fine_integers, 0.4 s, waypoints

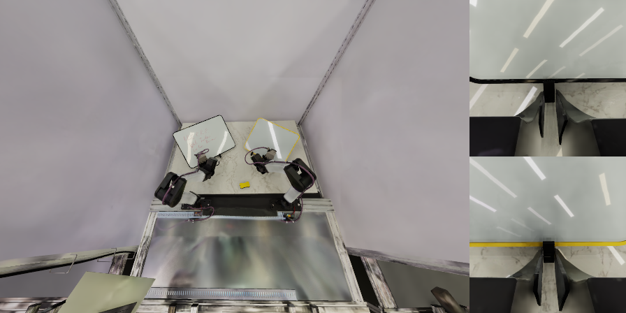R 312 -217 26, 67 -50 -55, -56 -82 6, 13. L 286 277 36, 71 48 -52, 56 -83 0, 13. Camera -165 16 949, 50 2 -86, 1 -100 -2
31157,-21728,2580,24055,-7014,12639,1347,28641,27683,3607,-24045,-7377,-13505,1346

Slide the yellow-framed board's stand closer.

32060,-21404,2563,23877,-7338,12568,0,28295,28130,3589,-24490,-6574,-13738,0
